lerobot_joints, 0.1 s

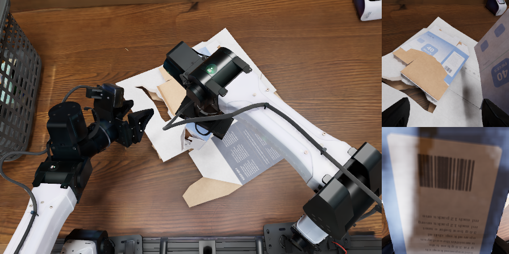R joints 39 99 94 -80 -4 72, 258 -29 190, 4 12 -99, -57 -81 -13, 61. L joints -7 61 33 -4 32 -2, 307 118 190, 65 -62 -44, -55 -78 30, 60. Camera 9 -30 870, 33 4 -94, -7 -99 -7
{"right_j1.pos": 38.7, "right_j2.pos": 98.6, "right_j3.pos": 93.6, "right_j4.pos": -79.8, "right_j5.pos": -4.5, "right_j6.pos": 72.2, "right_grip.pos": 60, "left_j1.pos": -7.3, "left_j2.pos": 60.9, "left_j3.pos": 32.9, "left_j4.pos": -3.6, "left_j5.pos": 32.0, "left_j6.pos": -1.6, "left_grip.pos": 59}

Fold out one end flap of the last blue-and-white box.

{"right_j1.pos": 30.7, "right_j2.pos": 94.7, "right_j3.pos": 90.4, "right_j4.pos": -78.2, "right_j5.pos": -7.7, "right_j6.pos": 71.7, "right_grip.pos": 19, "left_j1.pos": -14.3, "left_j2.pos": 64.7, "left_j3.pos": 28.8, "left_j4.pos": 4.7, "left_j5.pos": 28.1, "left_j6.pos": -0.8, "left_grip.pos": 59}
